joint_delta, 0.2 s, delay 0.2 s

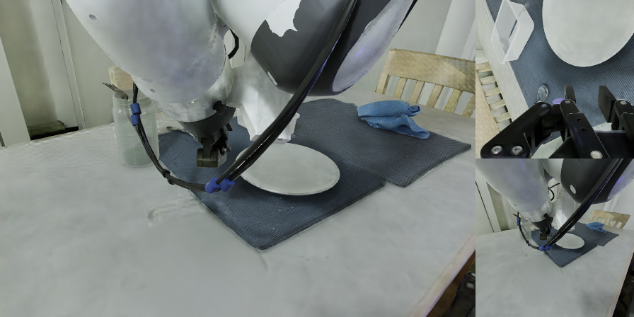R joints 42 29 -2 -116 -60 123 40, 532 237 116, 43 -60 -67, -49 47 -73, 31. Camera 180 517 321, 66 -58 -47, -64 -76 4

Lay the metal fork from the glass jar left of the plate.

R394434527468528685231509
